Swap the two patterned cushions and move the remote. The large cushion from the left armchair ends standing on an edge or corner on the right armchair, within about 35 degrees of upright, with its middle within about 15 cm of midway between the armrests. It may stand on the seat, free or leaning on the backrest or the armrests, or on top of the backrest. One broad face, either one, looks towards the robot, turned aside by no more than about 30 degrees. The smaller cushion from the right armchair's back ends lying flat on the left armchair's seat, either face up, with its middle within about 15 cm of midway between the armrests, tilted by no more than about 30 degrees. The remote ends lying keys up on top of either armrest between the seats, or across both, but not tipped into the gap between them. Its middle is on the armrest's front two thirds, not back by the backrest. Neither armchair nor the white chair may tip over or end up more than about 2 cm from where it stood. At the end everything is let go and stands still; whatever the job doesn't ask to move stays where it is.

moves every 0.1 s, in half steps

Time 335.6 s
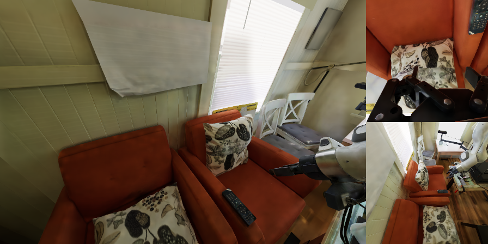C531 R605606333488585551403500477087e707480291

R506510497
R506510497
R504508497
R504508497e490494493
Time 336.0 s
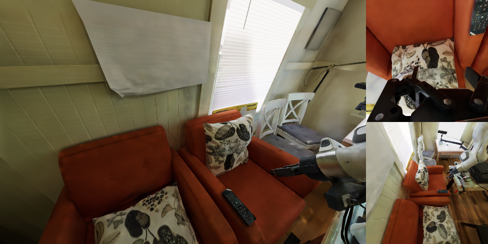C531 R606607333488585551403500477087e707480291

R501506498e489494494
R500504500
hold
R498500504
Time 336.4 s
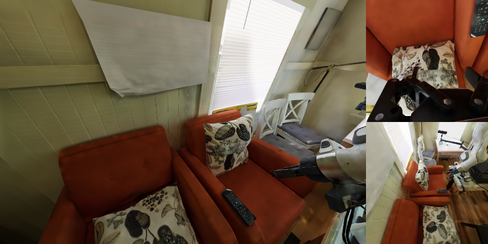C531 R607608332489586550403501477087e706480290

R495496504e494496495
R493494505e494496495
R493494505
R493492505
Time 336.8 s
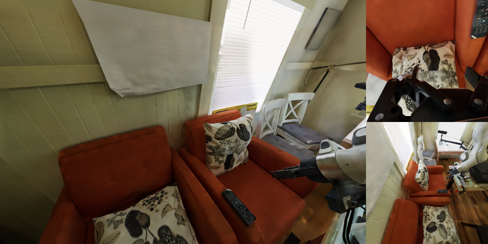C531 R607608332489586550403501477087e706479290

R492490507
R492490507e498498495
R490490506e498498495
R490490506e499498493
R490490506
R492490507
R492490507
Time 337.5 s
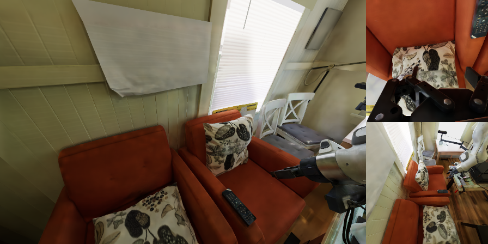C531 R606608332489586550403501477087e705479290

R493492505
R496494503e499498493
Re499498493
Re499498493
